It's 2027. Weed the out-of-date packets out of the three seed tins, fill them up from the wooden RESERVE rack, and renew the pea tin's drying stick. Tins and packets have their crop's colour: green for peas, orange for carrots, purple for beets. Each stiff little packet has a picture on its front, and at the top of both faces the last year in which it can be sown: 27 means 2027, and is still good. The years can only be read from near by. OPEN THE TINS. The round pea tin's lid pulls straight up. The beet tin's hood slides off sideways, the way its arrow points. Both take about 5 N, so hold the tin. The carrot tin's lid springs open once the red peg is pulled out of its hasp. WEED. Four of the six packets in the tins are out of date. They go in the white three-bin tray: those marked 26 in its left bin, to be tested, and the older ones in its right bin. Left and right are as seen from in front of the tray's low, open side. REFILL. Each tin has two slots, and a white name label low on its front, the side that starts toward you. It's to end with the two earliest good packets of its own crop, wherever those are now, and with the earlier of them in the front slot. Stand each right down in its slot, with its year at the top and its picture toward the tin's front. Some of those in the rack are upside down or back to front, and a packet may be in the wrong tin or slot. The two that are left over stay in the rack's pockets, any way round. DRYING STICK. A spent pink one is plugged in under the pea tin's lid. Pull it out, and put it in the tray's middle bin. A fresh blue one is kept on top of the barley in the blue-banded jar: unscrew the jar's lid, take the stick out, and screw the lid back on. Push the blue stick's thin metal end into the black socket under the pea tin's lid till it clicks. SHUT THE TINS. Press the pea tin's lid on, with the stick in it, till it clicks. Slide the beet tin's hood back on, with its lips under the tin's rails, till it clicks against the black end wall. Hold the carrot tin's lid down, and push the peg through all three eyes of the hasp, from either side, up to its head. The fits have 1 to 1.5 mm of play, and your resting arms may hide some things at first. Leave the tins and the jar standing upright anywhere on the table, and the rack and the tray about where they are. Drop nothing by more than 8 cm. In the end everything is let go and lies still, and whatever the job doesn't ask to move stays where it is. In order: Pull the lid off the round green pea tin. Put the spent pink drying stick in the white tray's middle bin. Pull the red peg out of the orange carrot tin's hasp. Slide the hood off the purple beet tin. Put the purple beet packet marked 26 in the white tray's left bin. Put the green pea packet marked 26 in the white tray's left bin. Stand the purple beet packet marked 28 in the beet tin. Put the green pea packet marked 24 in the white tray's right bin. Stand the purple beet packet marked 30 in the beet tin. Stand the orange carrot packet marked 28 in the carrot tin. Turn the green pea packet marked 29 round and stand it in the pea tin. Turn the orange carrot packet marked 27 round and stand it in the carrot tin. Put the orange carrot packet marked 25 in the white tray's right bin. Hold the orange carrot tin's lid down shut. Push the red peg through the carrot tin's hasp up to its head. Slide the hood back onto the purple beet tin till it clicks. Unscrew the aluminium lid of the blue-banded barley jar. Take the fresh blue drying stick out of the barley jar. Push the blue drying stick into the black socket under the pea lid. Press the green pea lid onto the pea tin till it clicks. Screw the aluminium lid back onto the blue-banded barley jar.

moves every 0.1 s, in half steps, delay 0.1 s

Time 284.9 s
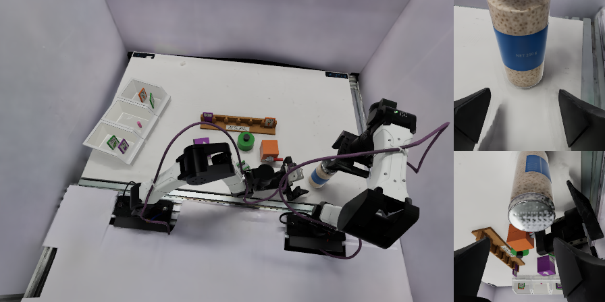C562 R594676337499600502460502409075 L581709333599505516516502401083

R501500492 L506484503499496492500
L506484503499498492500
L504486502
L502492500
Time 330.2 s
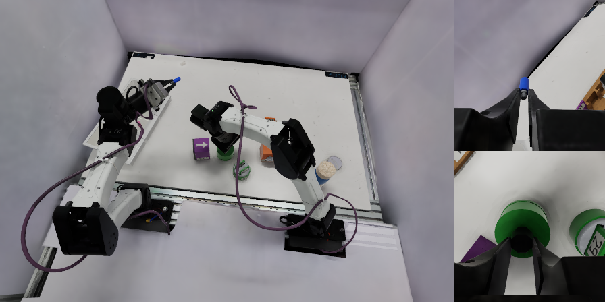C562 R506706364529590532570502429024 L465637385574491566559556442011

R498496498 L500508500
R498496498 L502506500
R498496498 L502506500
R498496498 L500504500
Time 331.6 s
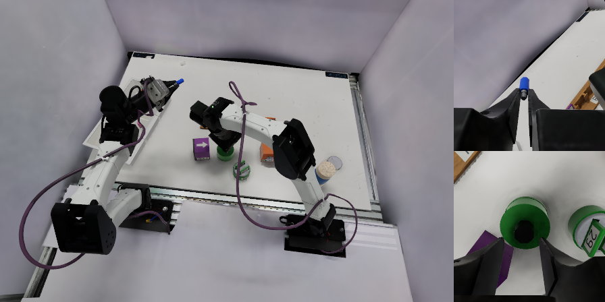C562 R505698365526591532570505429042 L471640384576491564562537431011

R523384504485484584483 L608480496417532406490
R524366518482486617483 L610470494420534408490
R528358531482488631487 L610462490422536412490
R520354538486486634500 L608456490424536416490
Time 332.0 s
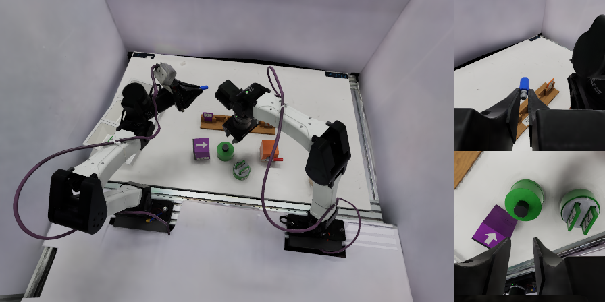C562 R515680365487596523562526426025 L490644384582488556552478418011

R514362539487482626500 L606452493425538420490
R520370536489480620500 L606444495427538421490
R530372537488480614500 L602440499438536430490
R544370535490482610500 L599442499447534437490
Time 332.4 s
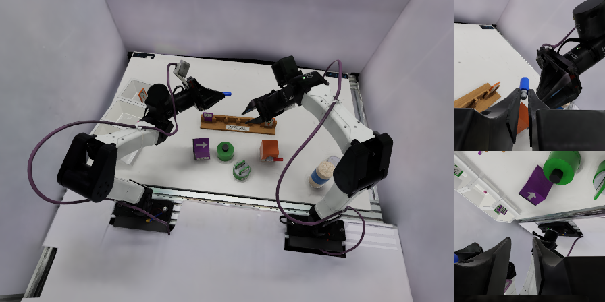C562 R524662373439578518539548421025 L507649384587486547525431432011

R553380545488488598500 L580446499465528452490
R561396558487492586500 L564448499480522462490
R542428556489494564500 L534444498495512472490
R527456543487494548500 L516440498506506477490
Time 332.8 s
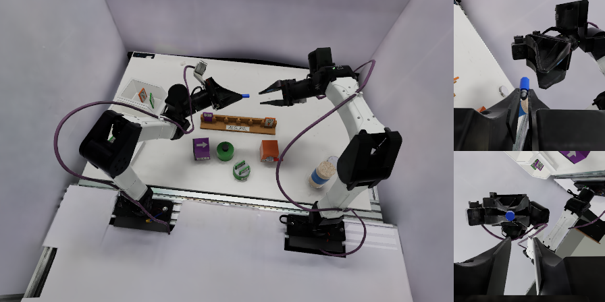C562 R535648382415550516516554417025 L519651384590483540507415447011

R488474515492492533500 L504440498510502483490
R460478502499490524500 L500444500510500485490
R464484502502492518500 L502450500511500487490
R472488503504494516500 L502452500511500489490
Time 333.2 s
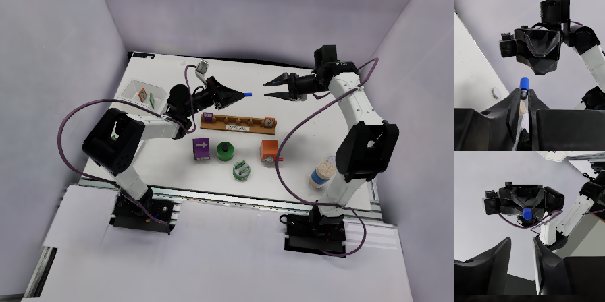C562 R533646383411543512513551415025 L519648384589479540504415447011

R490490505503496514500 L502458500509500491490
R499490506505498511500 L500474498507500493490
R498490504505498511500 L500490498
R498490504505496511500
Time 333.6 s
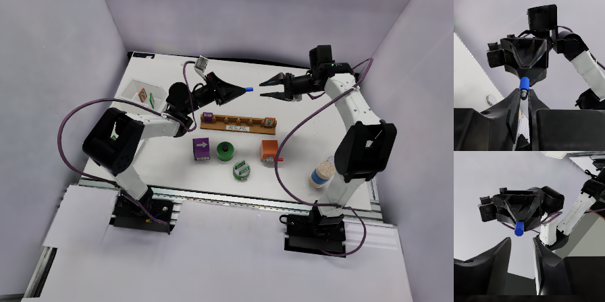C562 R532646384410542512513551415025 L520643384588473539500418443011

R498490502505496510500
R500488502505498508500 L500506500
R500494502504498504500 L500506500
L500506500
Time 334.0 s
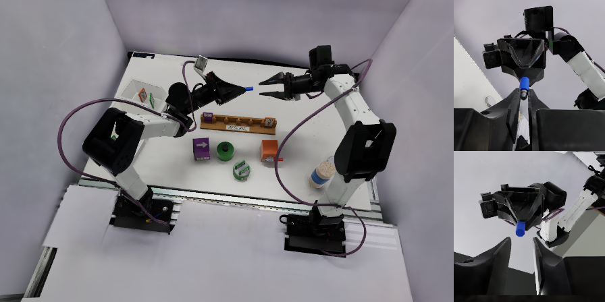C562 R531645384408538512512554416025 L520642384588473539500418443011

L500506500
L500506500
L500506500
L500506500
L500506500
L500506500
L500506500
L500506500
L500506500
L500506500
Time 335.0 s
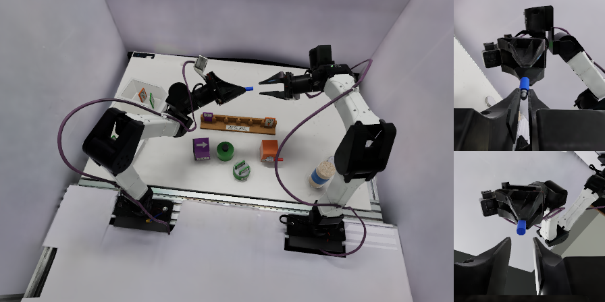C562 R531645384408538511512554417025 L520642384588473539500418443011

L500506500
L500506500
L500506500
L500504500
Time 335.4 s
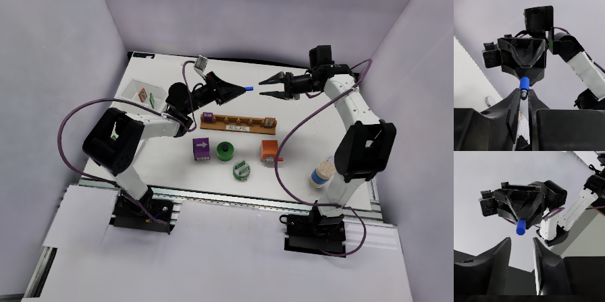C562 R531645384408538511512554417025 L520643384588473539500418443011

L500504500
R483500506498504500500
R463498508498506500500
R456498505500504500500
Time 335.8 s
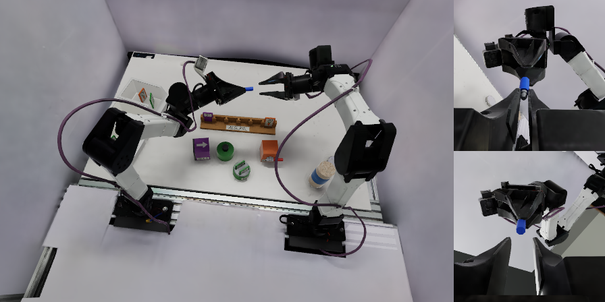C562 R531645384408538512511553416025 L520643384588473539500418443011

R453496497504500500500
R470490497506500499500
R486488500506502499500
R496490500506504499500
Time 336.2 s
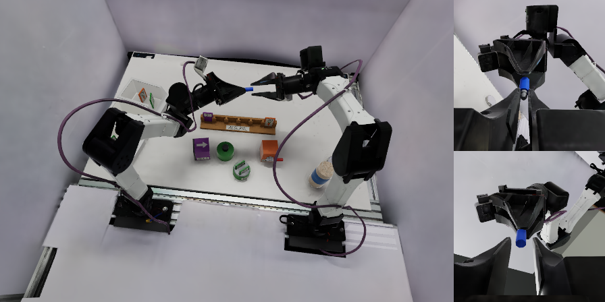C562 R525646384408538510513552416025 L520643384588474539500417444011

R498490500506504501500
R498490500506504501500
R498490498504504502500
R498486498
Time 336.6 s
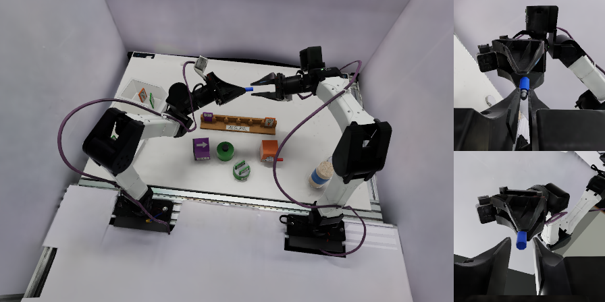C562 R525646384408538511512552416025 L520643384588474539500417444011

R498488498
R498494498
hold
R498506500
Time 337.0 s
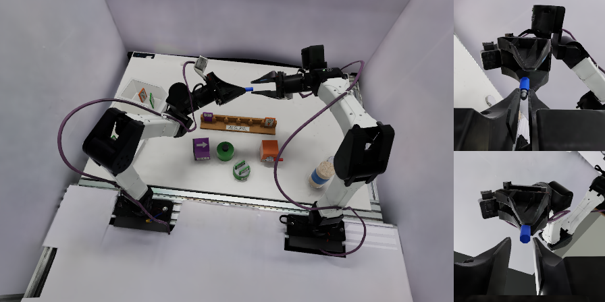C562 R525644384408537513510555417025 L520643384588474539500417444011

R498506500
hold
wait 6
R500502500500500498475
R500502500500500498475
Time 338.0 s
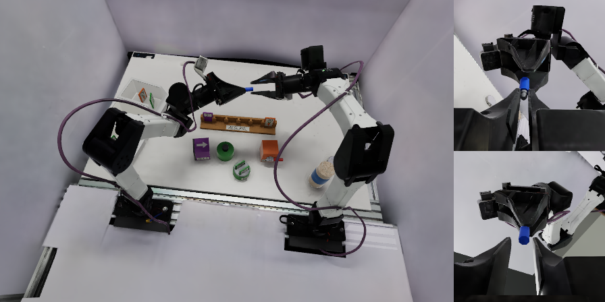C562 R524644384408537513511554417021 L520643384588474539500417444011

R500502500500498498485
R500502500500500500490
R500502500500500500490 L500502498500502500515
R500502500500500500490 L500502498500502500515
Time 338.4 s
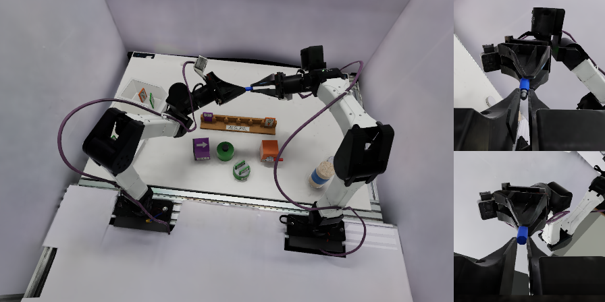C562 R524644384408538513511554417011 L520643385588473540500417444011

L500500498500502500514
hold
L469504493
L438508489500504502500
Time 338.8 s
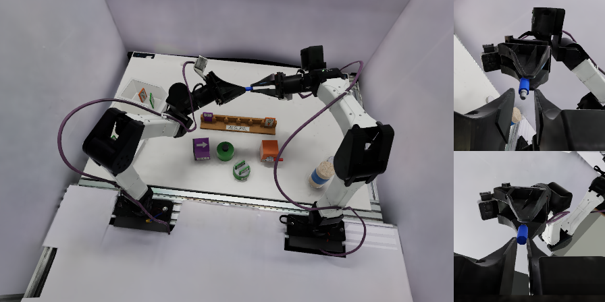C562 R524644384408538513511554417011 L520644384588474539500417444025

R523498493502494500490 L432534485507496523500
R547494487506490501490 L432540489516488540500
R574488492504492502490 L458552480523486562500
R593478500502496504490 L476580479523486578500
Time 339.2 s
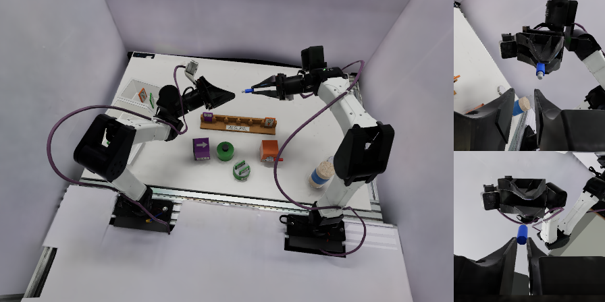C562 R528645383409539512514556418011 L510649382589485542513419443025

R585478505496500504490 L478606484514484589516
R567478505490500505490 L477620488508482596516
R536482496491498507490 L472618487507484604512
R517484492491496509490 L464604486510488608500
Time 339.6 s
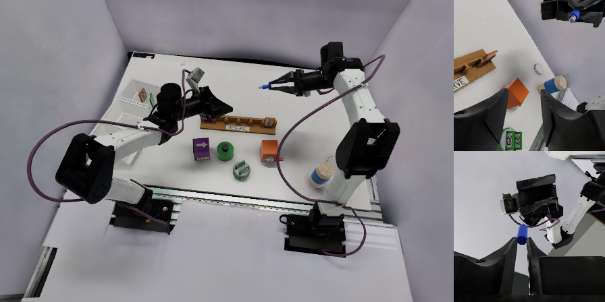C562 R540643386410541514512556418011 L509664377587519546545434441041

R507486489493496509490 L456600481511492618500
R505486493495498509490 L449604473508496626500
R506484497497498510490 L458606462504508626500
R506484499499498510490 L467612457495518625500
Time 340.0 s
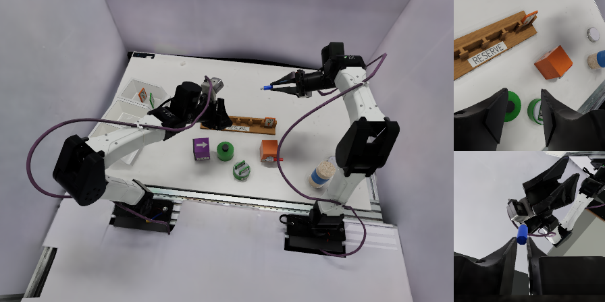C562 R540643384410541512513554417011 L508675372568557546570467437041

R504486502499500508490 L477612458488524608500
R504490502 L486600461486524590500
R502494500 L483582478490516559500
L483566494498508536500
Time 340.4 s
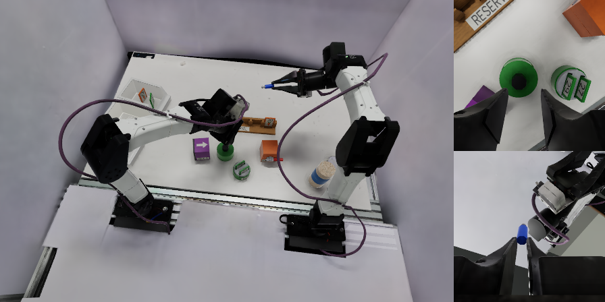C562 R541642385408538512512554417011 L509694364540586532570493429041

L485534506502504518500
L489512511505502510500
L491506511505502508500
L493506509505500506500
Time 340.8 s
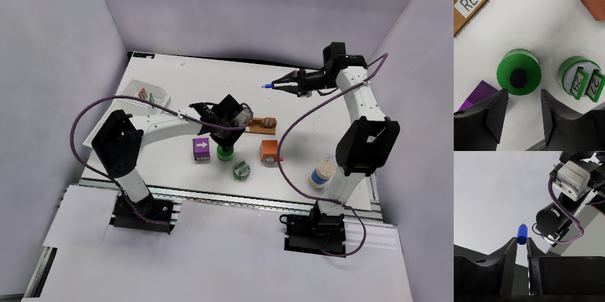C562 R541641385408537512512554417011 L508697364536588531569497428041

L493506509505500506500
L493506509505500506500
L493506507503500506500
L496506504
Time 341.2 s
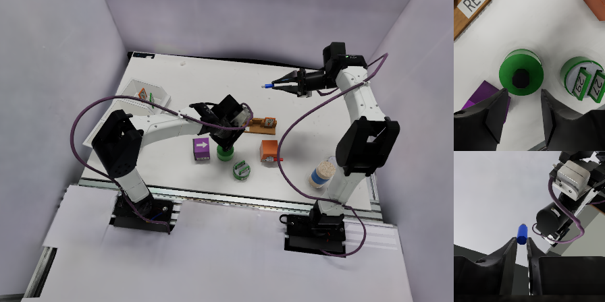C562 R541641385408537512511554417011 L507697364535588532569499428041

L498504502
L500500502
hold
hold
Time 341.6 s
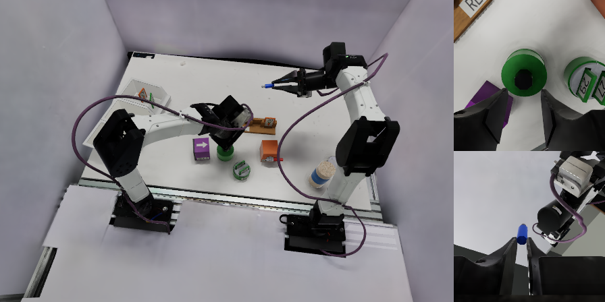C562 R541641385408537512511554417011 L507698365533589532569500428041

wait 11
L503518506502500498500
L505538511502500496500
L503552510
L494562505500500500500
L490546501
L494526503
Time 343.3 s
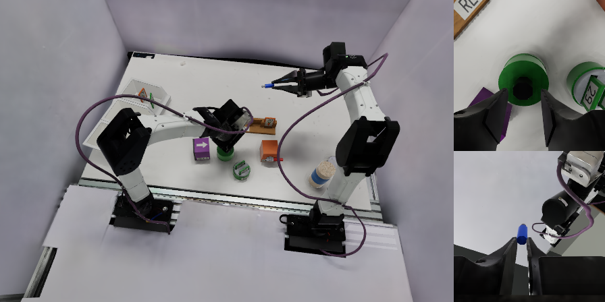C562 R541641385408537512511554416011 L507705365533589532569500428041

L496512504
L494510503
L492512501
L492512499
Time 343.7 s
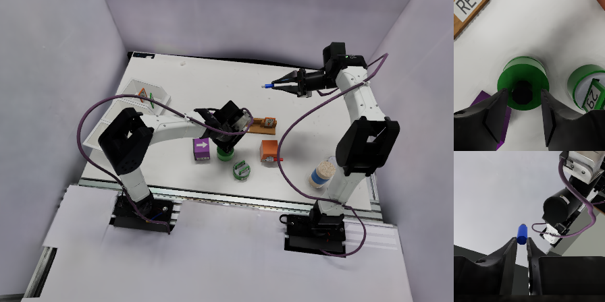C562 R541642385408538512511554416011 L508705366534588533569500428041

L492512499
L496506500
hold
hold
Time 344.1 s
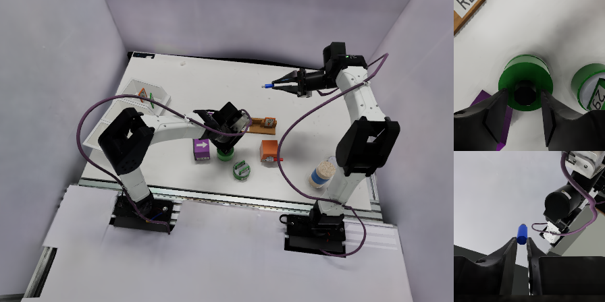C562 R541641385408538512511554417011 L507707366533588533569501428041

hold
hold
hold
L500500498498500500460
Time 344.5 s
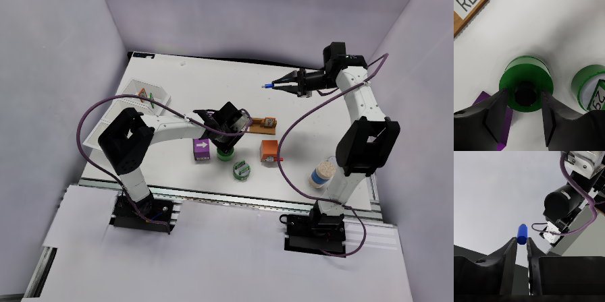C562 R541641385408538512511554417011 L507706366534588533569501428041

L498500498498500500460
L500498498498500500471
L498500498500500500476
R529502489508508495490 L502472496498498496476
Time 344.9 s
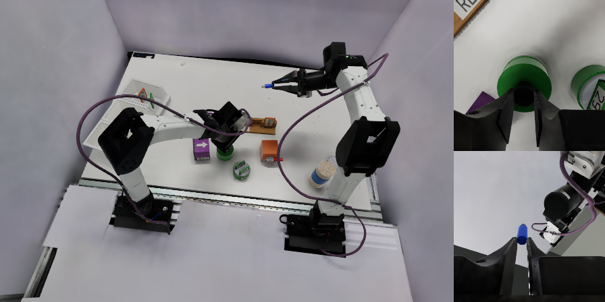C562 R541641385408538512511554417011 L507706366534588533569500428024

R560502477515518492490 L506446495495496492476
R604498457525530487490 L546404495485488455490
R631488444538536484490 L586364499479480418490
R636488439538538482490 L618324511471474384490
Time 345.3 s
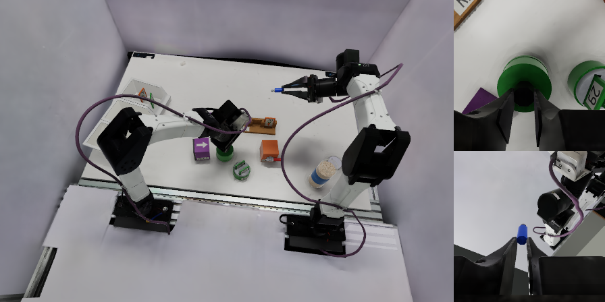C562 R554641379413540528501559419011 L509702365540587528571490431024

R632494439534536482490 L635300520469472365490
R606502456521530488490 L630302526463476363490
R583508467509524493490 L618310528460480368490
R542510481502510498490 L605318525456490376490
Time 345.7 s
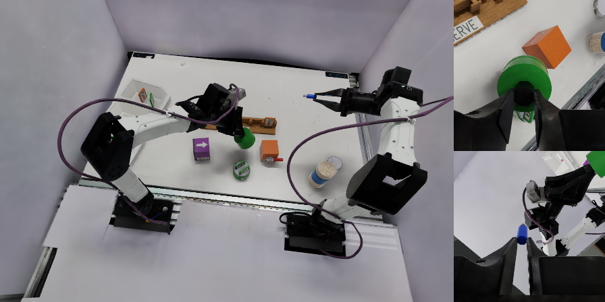C562 R575638371425540553489571431011 L524680370578556529562441448024

R513510489 L597316522459498378490
R497508494 L587328523459506386490
R494508497496496502490 L577344524458512392490
R494506497496496504490 L571360521463518401490
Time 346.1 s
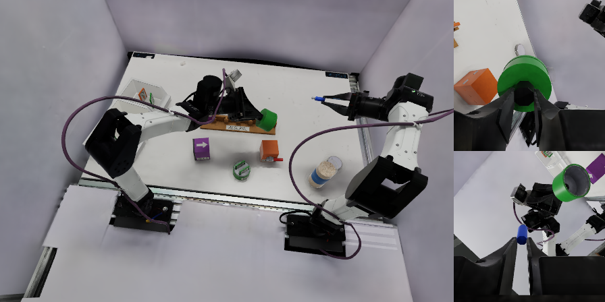C562 R578639370427541555489572432011 L537662376595518526526409467024

R494506497496496504490 L566364517470522407490
R496506498 L560370514487522421490
R496504500 L555370510505520431490
R487504509494500505490 L534386496513516448490
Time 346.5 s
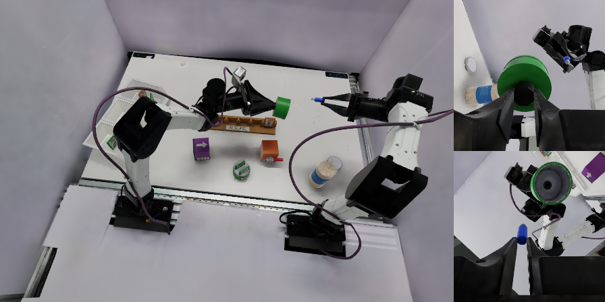C562 R577639369426541554489572431011 L547655382597491521495402483024

R476506519492504505490 L519406486514512462490
R468506518496502504490 L508430477509508475490
R469502515504500500490 L506442481508506481490
R485492512510502495490 L506452485506506485490
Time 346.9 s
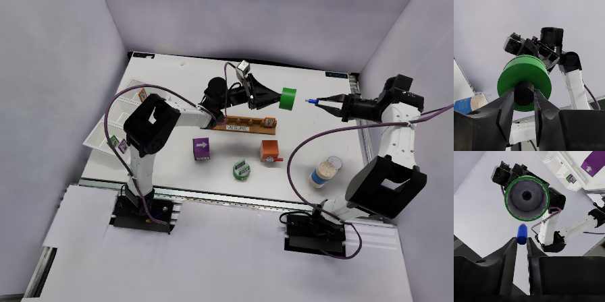C562 R572642370424540550488568427011 L548649382596480518483403480024

R495490513509504493490 L506456485507506487490
R503492512507506493490 L507462487507504489490
R503494510506504495490 L505478491505502493490
R503494508506504495490 L502492498
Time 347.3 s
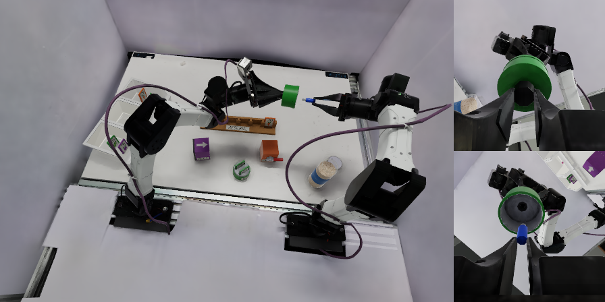C562 R571641370424540551488569429011 L549643380595474515478405477024

R503494506504504496490
R503496506504504496490 L500504504
R500496504 L500504504
L500504504
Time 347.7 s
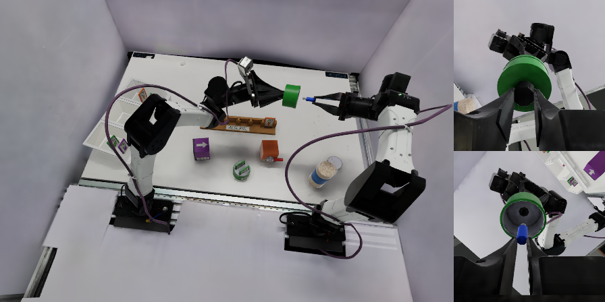C562 R572641371425540553489571430011 L549643380595473515477405477024

L500504504
L500504504
L500504504
L500504504
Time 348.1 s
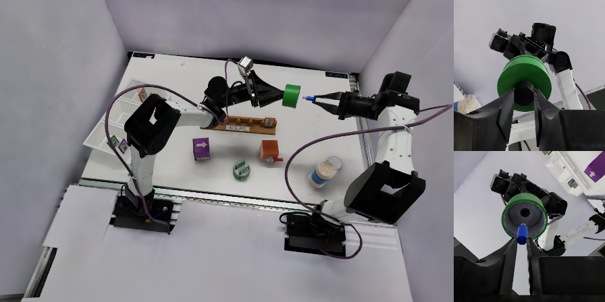C562 R572640371426540554489571430011 L549643380595473515477405477024

L500504502
L500504502
L500506502
L500504502
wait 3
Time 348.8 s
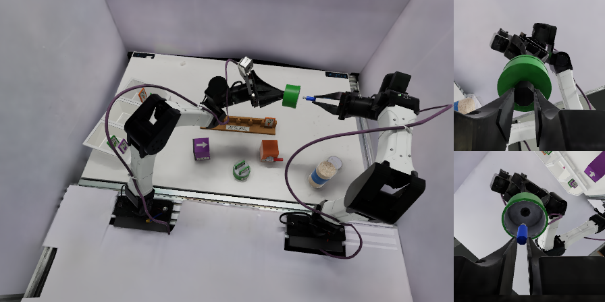C562 R572640371426540554489571430011 L549643380595474515477405478024

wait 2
R483502514496504502490
R471504527494510505490
R469502530494510505490
R471496525502508502490
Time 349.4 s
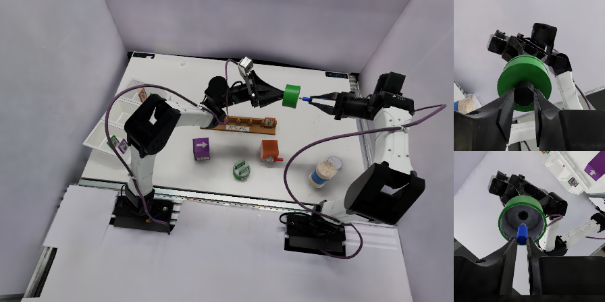C562 R567643372425541552487567427011 L549643380595474515477405478024

R478490522508506499490
R478494517508504497490
R479494512508502497490
R483494512510502497490
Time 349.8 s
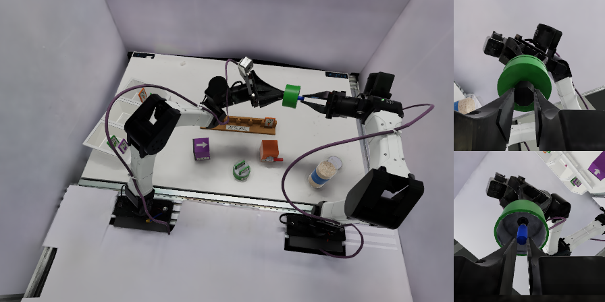C562 R563643374425541552486568428011 L549643380595474515478405478024

R491494511508502497490
R491494509508502497490
R489492507508500497490
R485494506508498497490
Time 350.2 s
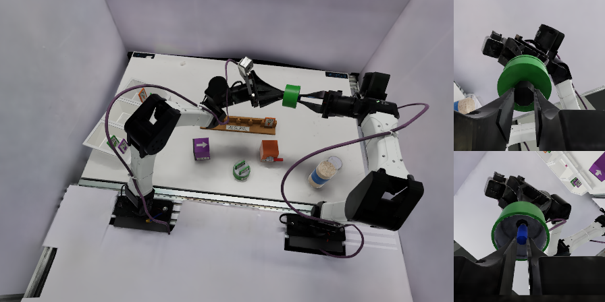C562 R561644374425540553487569428011 L549643380595474515478405478024

R486494503508498497490
R492492505508500497490
R496492504508502497490
R498492504506502497490
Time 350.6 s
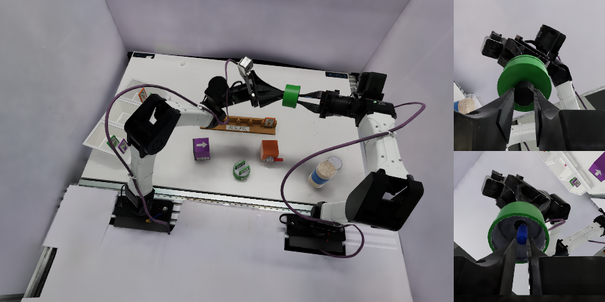C562 R559644375425540552488570429011 L549643380595474515478405478024

R498492504506500497490
R498492504
R498492504
R498492504
R498492504
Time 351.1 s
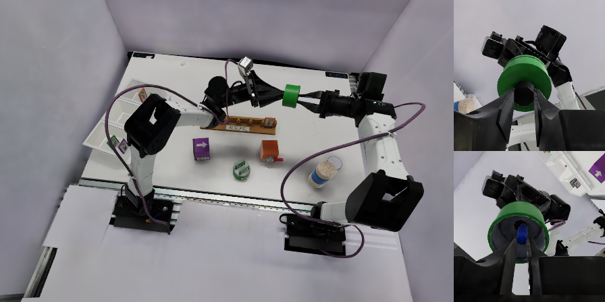C562 R559644375425540553488570430011 L549643380595474515478405478024

R498494502
R498494502
R500494502
R500494500
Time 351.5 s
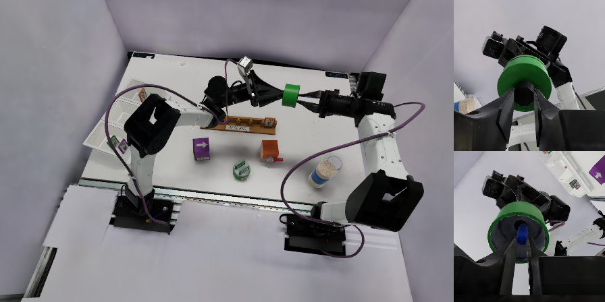C562 R559644375425540553488571430011 L549643381595474515478405478024

R500494500
R500494500
R500494500
R500494500
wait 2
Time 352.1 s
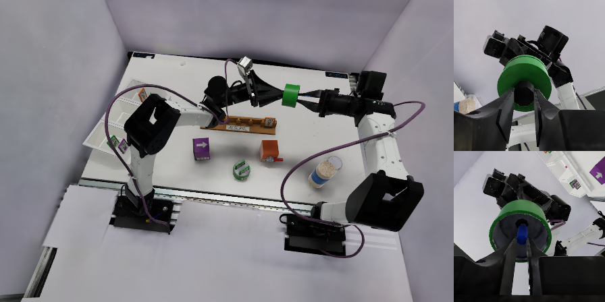C562 R559643375425540553489572431011 L549643381595474515478405477024

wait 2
R495502507498504502490
R488504515498506502490
R477506515498502502490
R471510511500498500490
